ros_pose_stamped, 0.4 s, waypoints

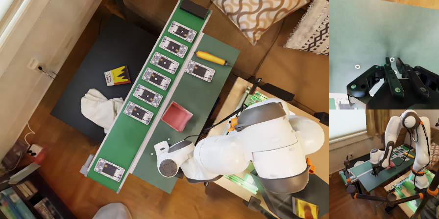R 288 335 311, 0 0 -100, -14 99 0, 22. Camera 374 217 1407, 5 -8 -100, -85 -52 0
pose: {position: {x: 0.2875, y: 0.3351, z: 0.3112}, orientation: {x: -0.071, y: 0.998, z: -0.002, w: 0.001}}
gripper: {position: 0.0219}

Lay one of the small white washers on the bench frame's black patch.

pose: {position: {x: 0.2907, y: 0.3372, z: 0.2996}, orientation: {x: -0.069, y: 0.998, z: -0.001, w: 0.001}}
gripper: {position: 0.0221}
